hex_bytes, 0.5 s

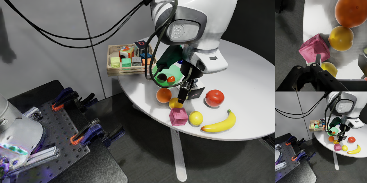R 180 388 362, 0 100 0, 48 0 88, 69. Camera 493, 0 71 70, 100 0 0

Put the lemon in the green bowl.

5C476785F7E98178D727B
